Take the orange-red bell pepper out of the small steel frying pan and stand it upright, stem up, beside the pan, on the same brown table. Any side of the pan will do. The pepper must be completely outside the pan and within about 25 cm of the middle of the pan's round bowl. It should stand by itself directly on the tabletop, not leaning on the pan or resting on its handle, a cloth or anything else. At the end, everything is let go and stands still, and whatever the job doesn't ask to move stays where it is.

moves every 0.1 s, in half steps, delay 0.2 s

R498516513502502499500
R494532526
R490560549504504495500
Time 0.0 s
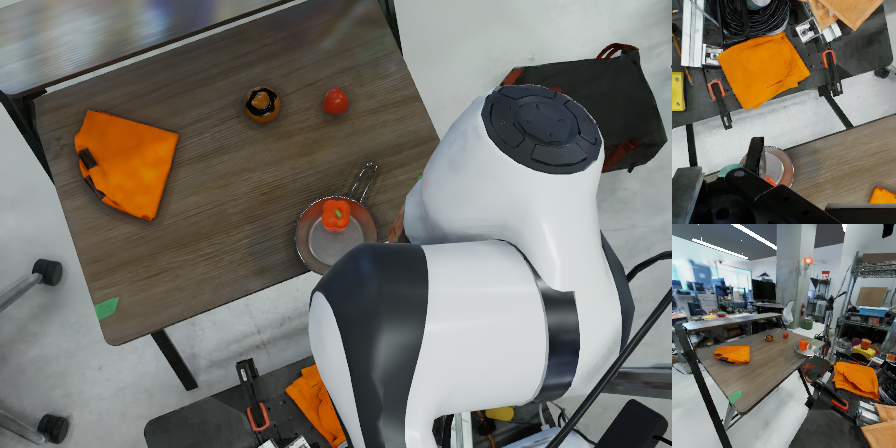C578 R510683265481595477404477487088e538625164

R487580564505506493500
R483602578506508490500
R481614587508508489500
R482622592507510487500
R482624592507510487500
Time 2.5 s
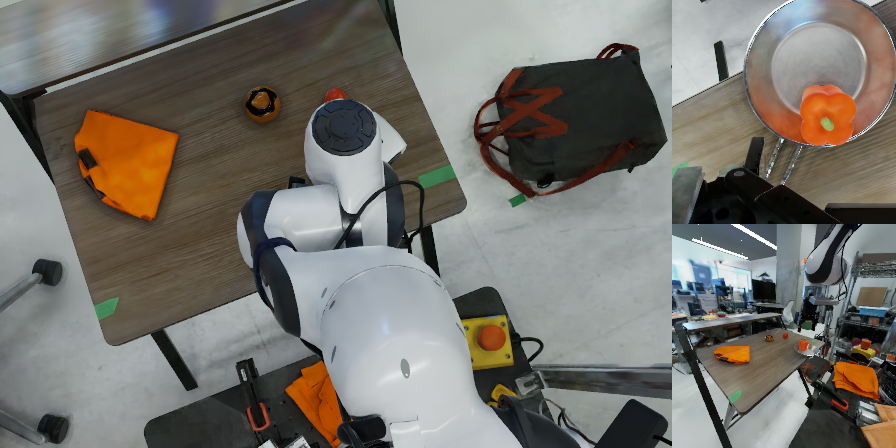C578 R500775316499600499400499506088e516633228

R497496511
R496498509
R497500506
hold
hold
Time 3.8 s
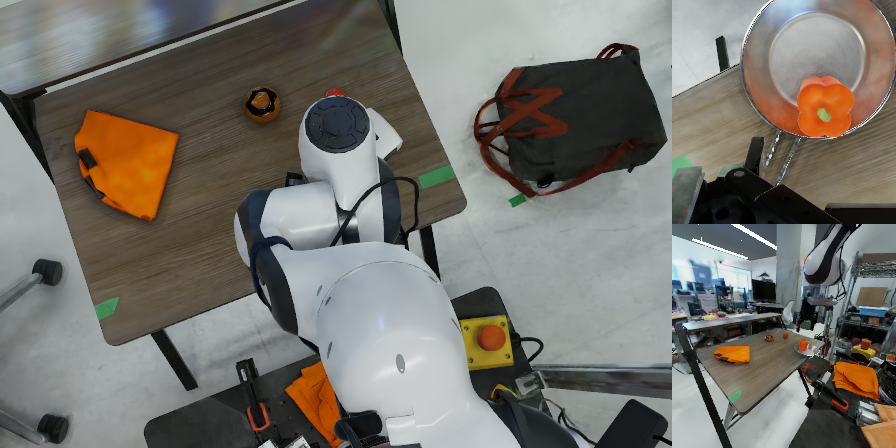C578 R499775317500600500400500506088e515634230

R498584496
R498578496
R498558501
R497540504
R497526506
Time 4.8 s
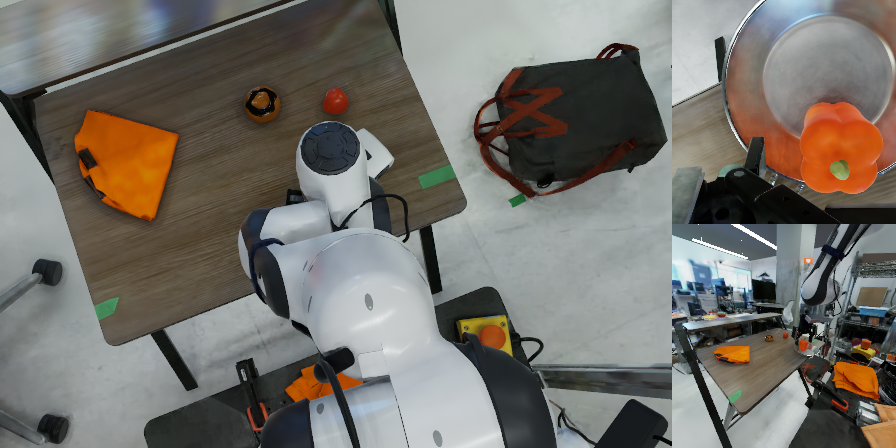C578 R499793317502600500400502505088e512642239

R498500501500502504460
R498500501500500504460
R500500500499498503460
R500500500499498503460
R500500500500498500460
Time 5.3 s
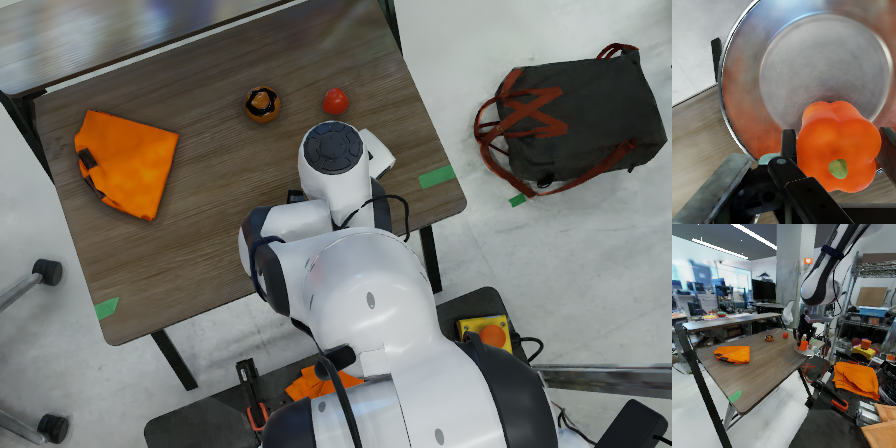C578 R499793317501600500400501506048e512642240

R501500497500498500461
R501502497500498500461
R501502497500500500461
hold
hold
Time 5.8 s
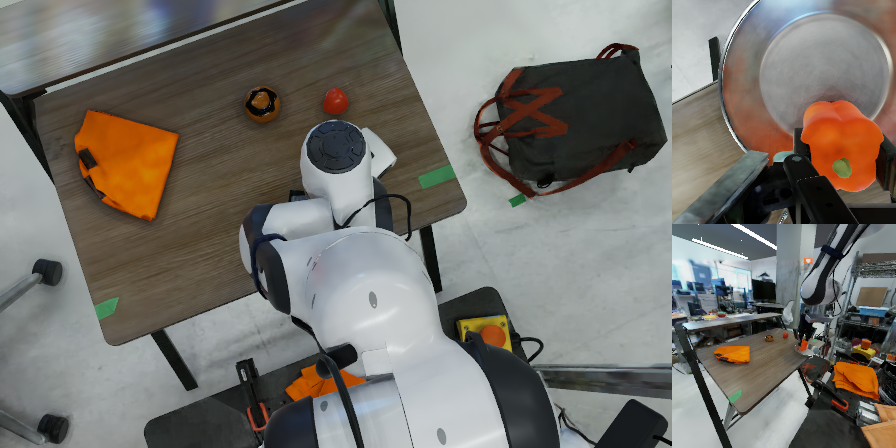C578 R499793317500600500400500505039e512642239

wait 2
R502494495
R501486493
R500468491
R500450491
R502428495
R502410495
R503422489
R506442485
R510464481
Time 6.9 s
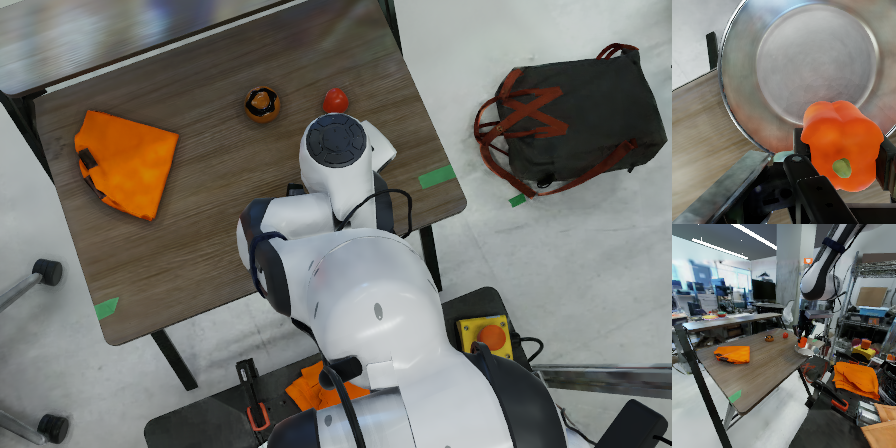C578 R498787319499600501400499505039e513640237

R512478480495500496490
R512482480495500496490
R511482483495500496490
R509482488
R507484492
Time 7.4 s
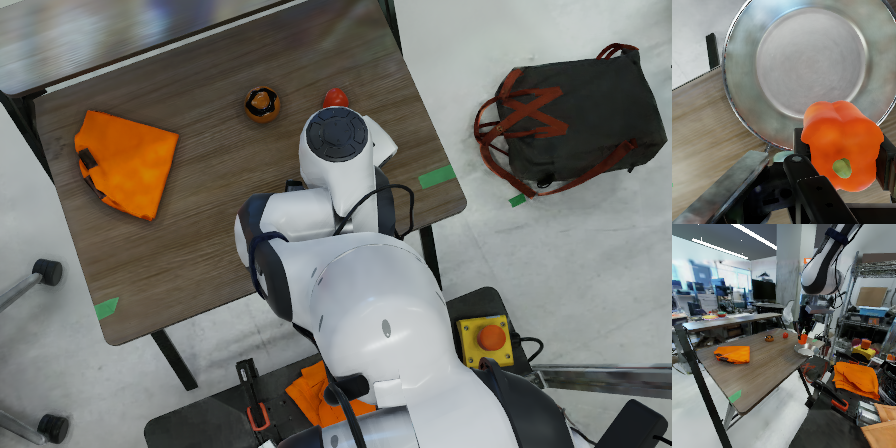C578 R498783318498600500400498505040e514638234

R504488495
R501496497
hold
R500504500
R499504503
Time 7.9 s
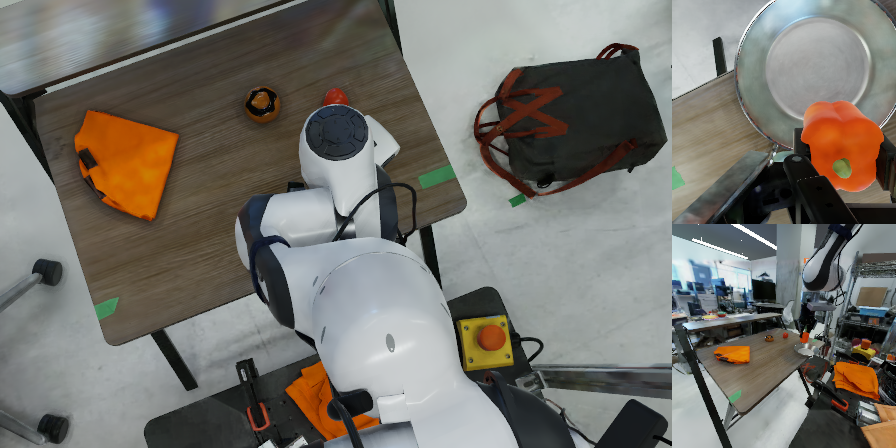C578 R499780317500600499400500505040e514636232

R500504504
R500504504
R500504504
R500504504
R500504504
R500504504
R500504504
R500504504
R500504504
R500502504
R498502505
R498502505
R498500505
R495498521
R493496533
R486494558
R482492576
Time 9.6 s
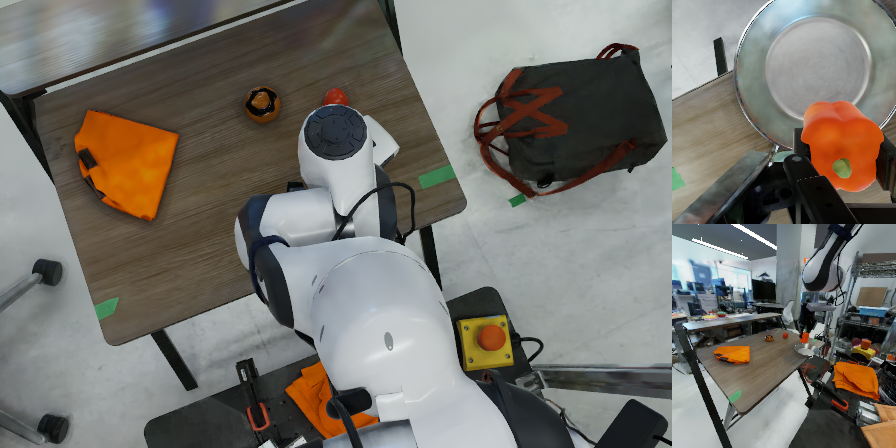C578 R499780318500600500400500505040e514637233

R485496560
R483504566
R483510573
R486512562
R484528559
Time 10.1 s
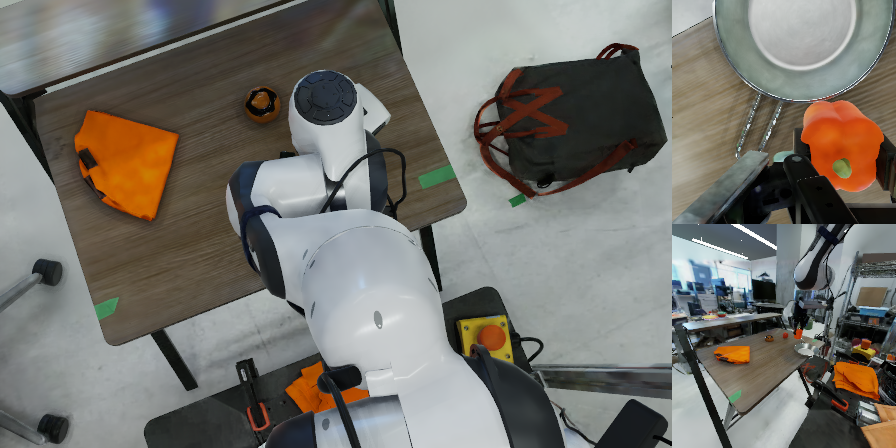C578 R496779329500600501400500505040e512641238

R485540549
R486548542
R488540532
R488536520
R491530512
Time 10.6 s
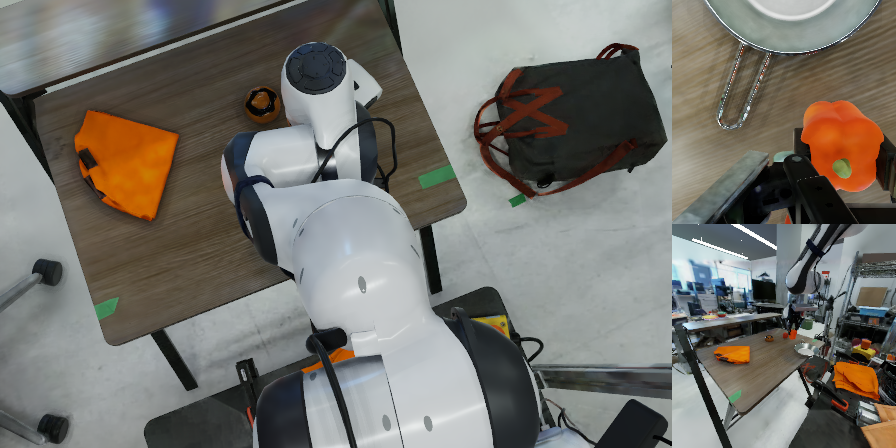C578 R494784339501600501400501504040e510648245

R489526506
R490522503
R489520501
R489518501
R488516502
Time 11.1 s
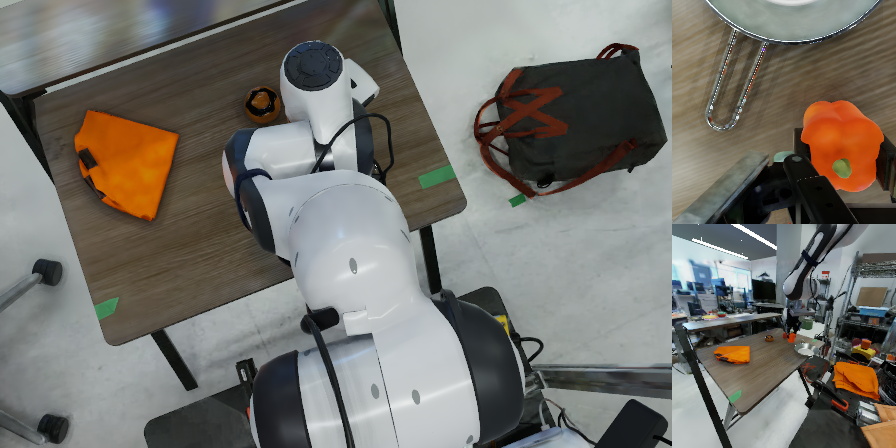C578 R494790341502600500400502504040e509653249

R488516502
R488514502501502506490
R488510502501502506490
R486506503501502506490
R486502503501502506490
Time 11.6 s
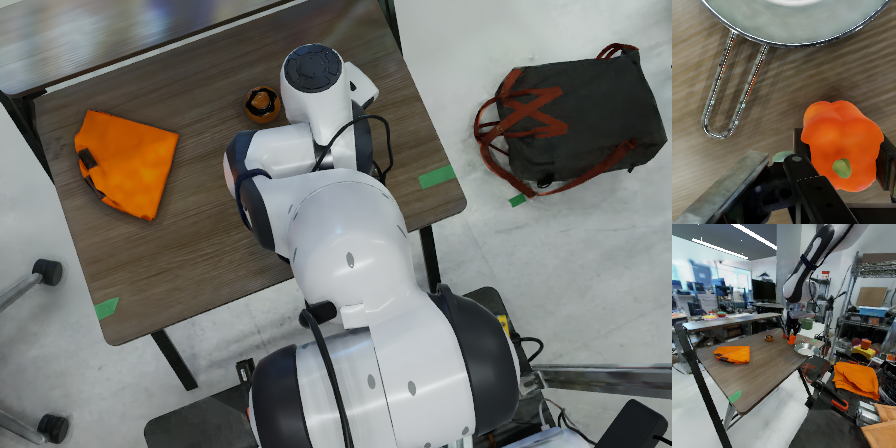C578 R494793341503600500400503504040e508655250

R487504500501502506490
R487504500501502506490
R487504500499502507490
R488504499498502505490
R492502498
R495502498
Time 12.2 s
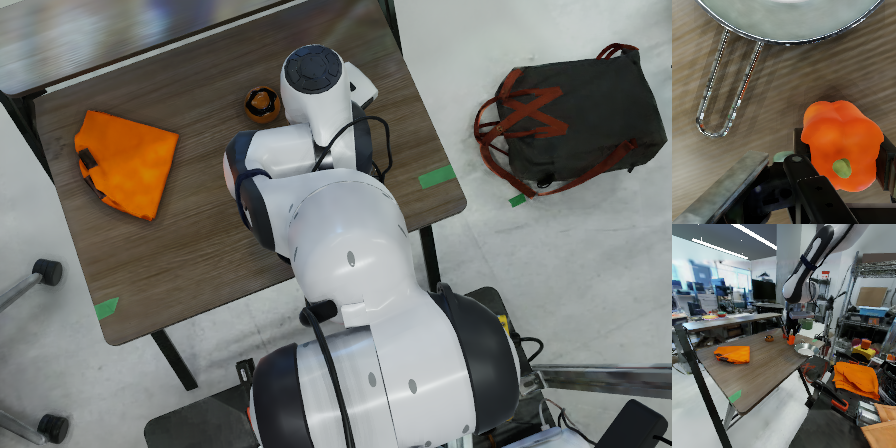C578 R494793342502600500400502505040e509655250

R495502498
R497502499
hold
hold
hold
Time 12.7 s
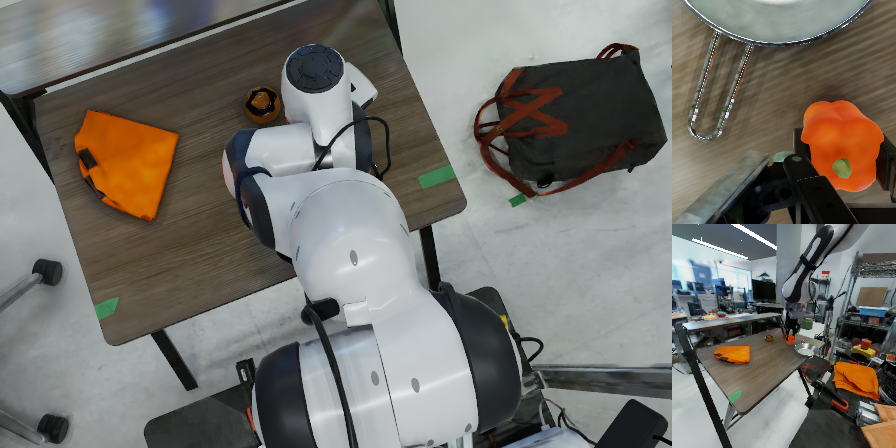C578 R493793342500600500400500506040e509655250

hold
hold
hold
hold
hold
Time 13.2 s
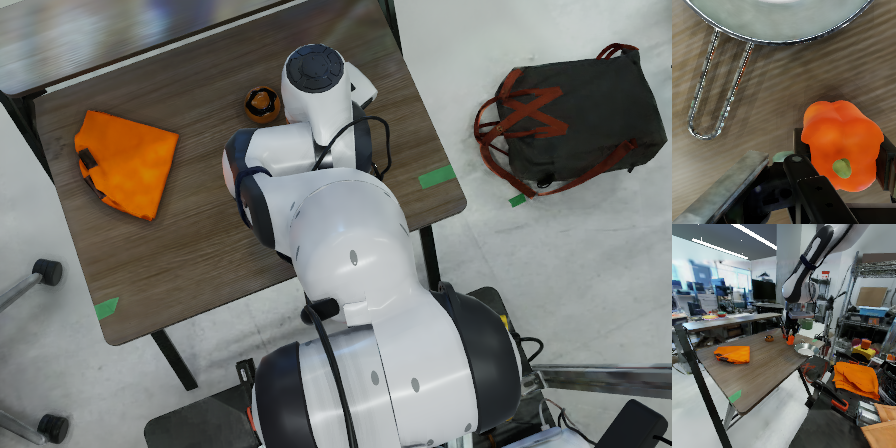C578 R493793342500600500400500505040e509655250

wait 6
R501502497500500500531
R501502497500500500531
R501502497500500500531
R500498500500500500522
R500490504503500501512
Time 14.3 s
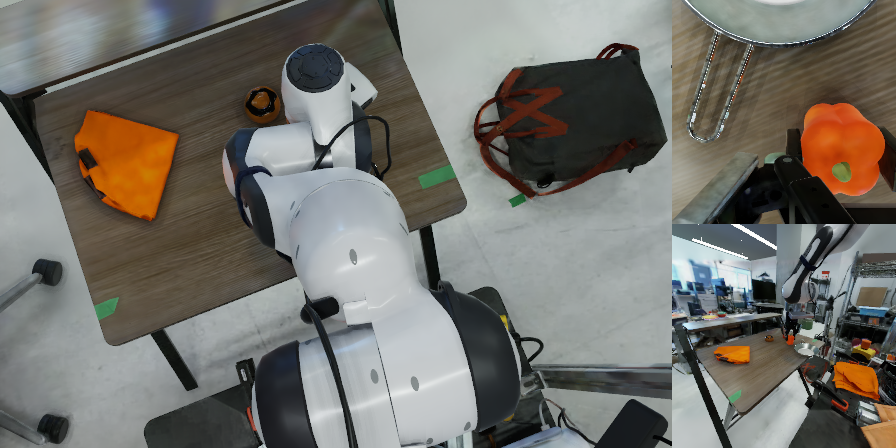C578 R493794341500600499400500505053e509656251

R499486507
R498486505
R501488502
R502490499
R501492497
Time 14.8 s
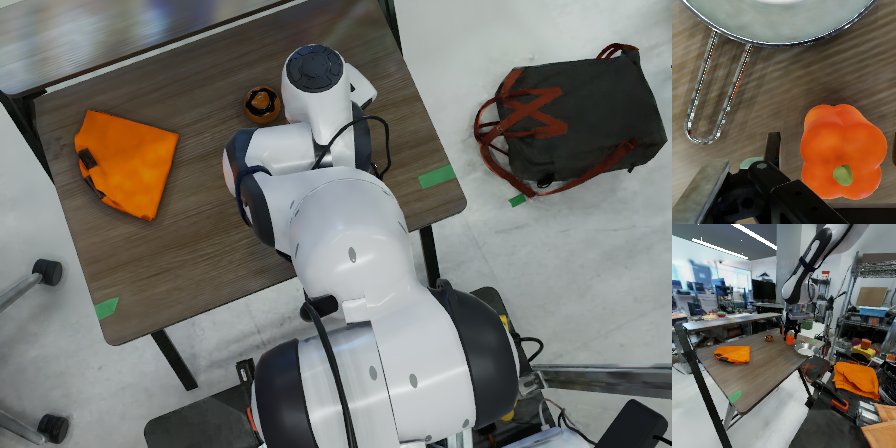C578 R493795342500600499400500505071e509656251

R503494496
R502496495
R501500493
R502486492500500500518
R501472493500500500518
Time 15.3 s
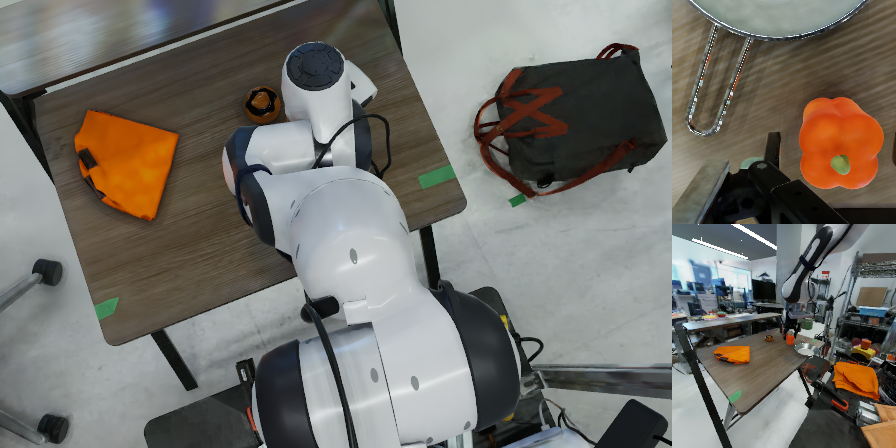C578 R493794342500600500400500505071e509656251

R500436496500500500514
R502408495
R502382492
R504366486
R508382485
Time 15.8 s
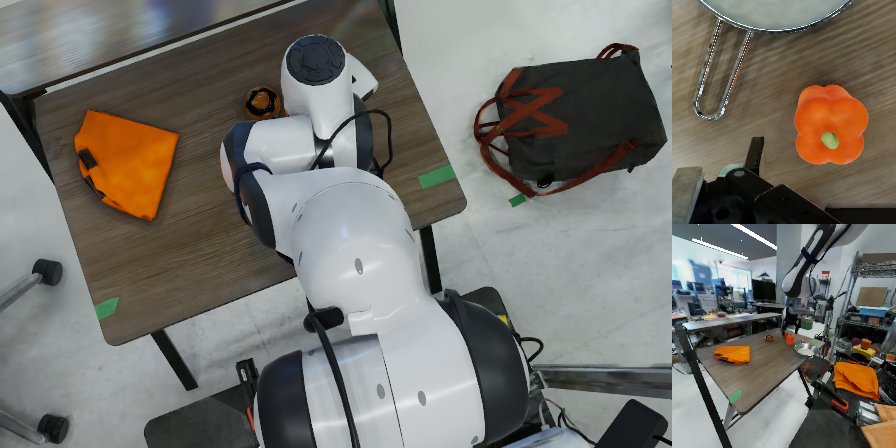C578 R492786343499600501400499505088e510652248

R511402483495500496500
R514444483496500493500
R513478486496500493500
R512500489496500493500
R513508491496500493500
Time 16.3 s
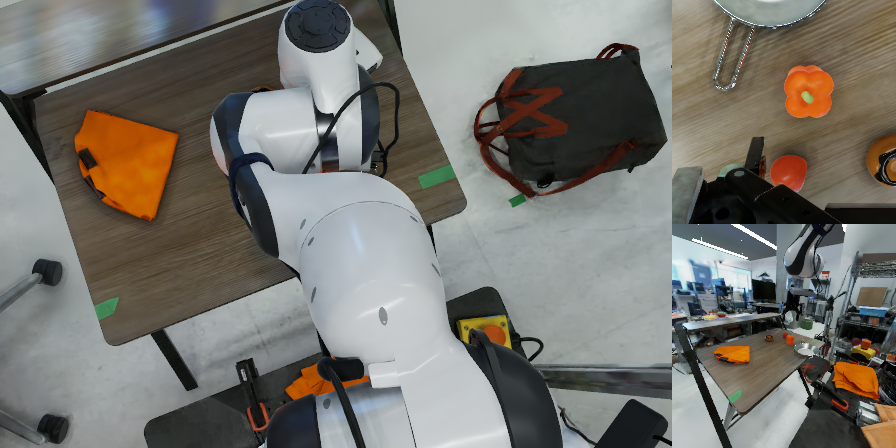C578 R491766343497600501400497505088e512642240

R512506493496500493500
R510504497498500492500
R508502498498500492500
R504502500499500494500
hold
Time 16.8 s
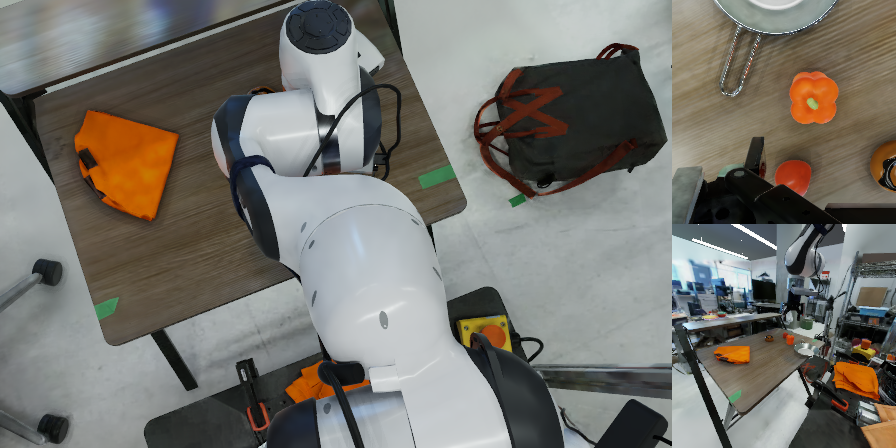C578 R492766341498600500400498505088e512642239

hold
R502500504
R500500504
R500500504
R498500505
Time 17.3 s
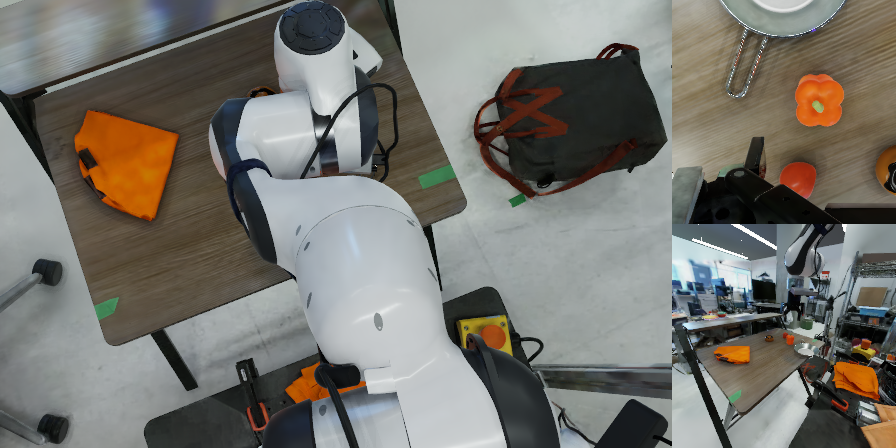C578 R493766341500600500400500505088e512642239

R498500505
R498500505
R499502503
R499504503
R499504503
R499504503
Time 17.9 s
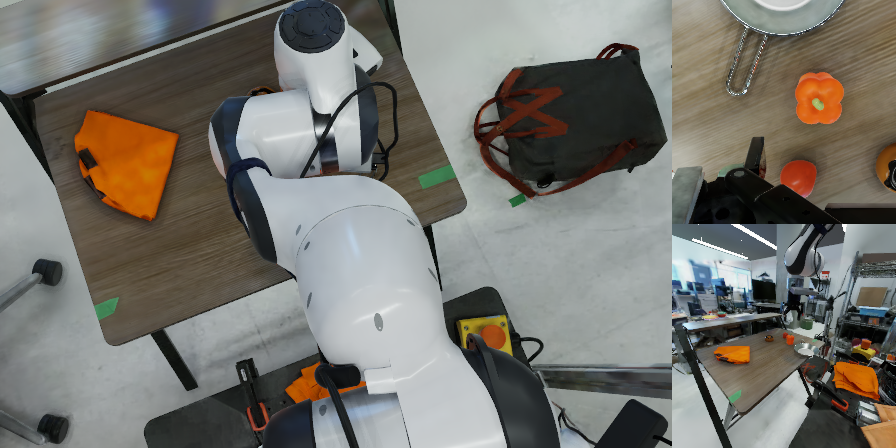C578 R493766341500600500400500505088e512642239

hold
hold
hold
hold
hold
hold
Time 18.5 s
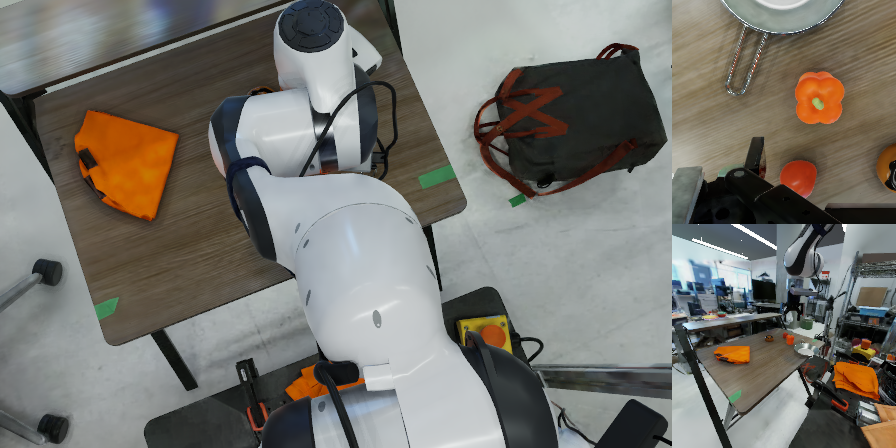C578 R493766342500600500400500505088e512642239

hold
hold
hold
hold
hold
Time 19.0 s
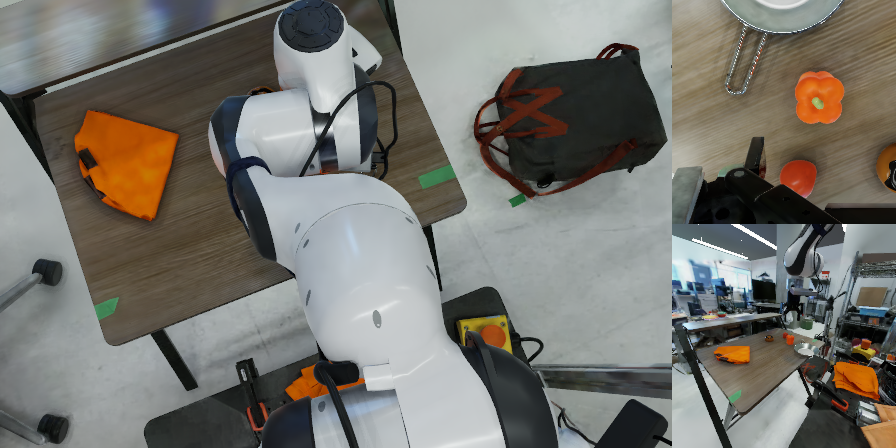C578 R493766342500600500400500505088e512642239

hold
hold
hold
hold
hold
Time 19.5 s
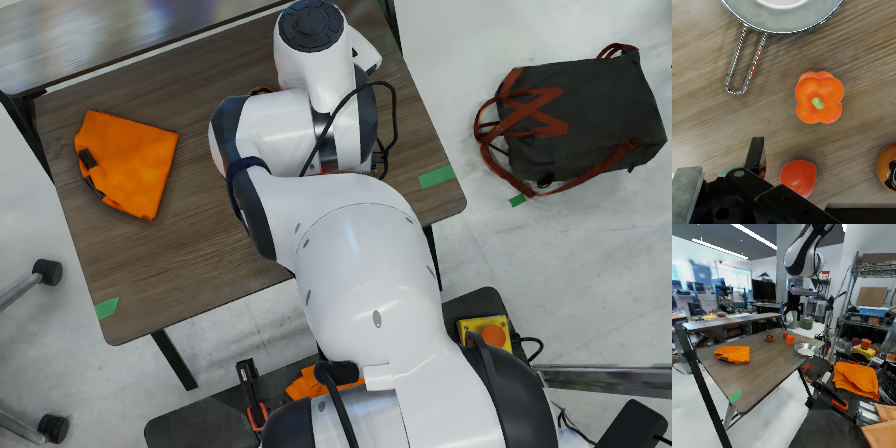C578 R493766342500600500400500505088e512642239

done
